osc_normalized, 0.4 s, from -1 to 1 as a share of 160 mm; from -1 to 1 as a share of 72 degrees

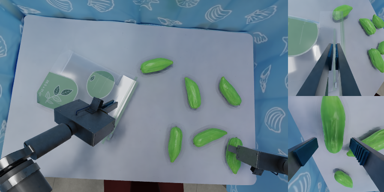R 249 -360 70, 0 1 -100, 26 96 0, 67. L 439 98 104, 37 -51 -78, -47 -83 32, 5. Camera 402 12 637, 12 -4 -99, -5 -100 4

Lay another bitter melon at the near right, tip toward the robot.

[0.001, 0.003, 0.086, -0.001, 0.000, 0.002, -0.82, 0.000, 0.000, 0.000, 0.000, 0.000, 0.000, 1.00]
